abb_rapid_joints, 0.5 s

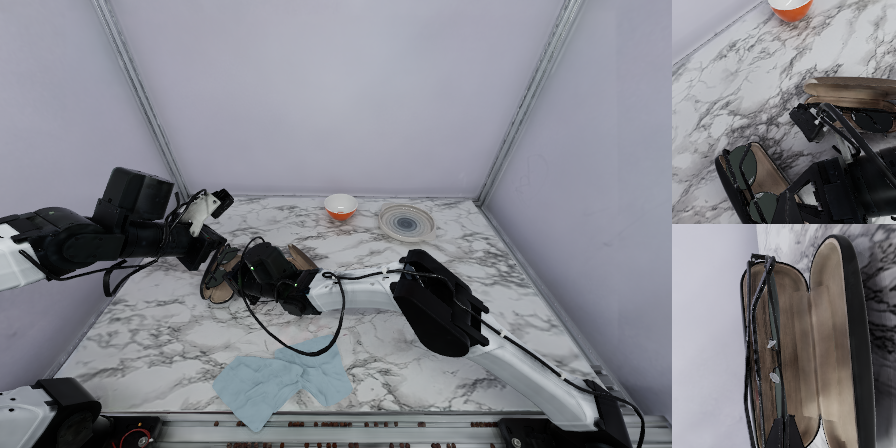R joints 65 155 120 15 1 88, 305 258 68, 41 85 -33, -9 -32 -94, 3. L joints -28 64 49 -27 1 14, 295 237 194, 66 -36 -66, -61 -77 -18, 0. Camera -94 0 571, 77 -1 -64, 0 -100 1
T_ROB_R: MoveAbsJ [65.4,154.6,120.3,14.9,1.0,87.6], vmax, fine, tool0;
T_ROB_R: g_MoveTo 2.7;
T_ROB_L: MoveAbsJ [-27.8,64.1,49.0,-27.3,1.3,13.8], vmax, fine, tool0;
T_ROB_L: g_MoveTo 0.0;

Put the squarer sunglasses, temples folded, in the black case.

T_ROB_R: MoveAbsJ [65.6,157.4,122.3,12.5,1.8,87.7], vmax, fine, tool0;
T_ROB_R: g_MoveTo 0.0;
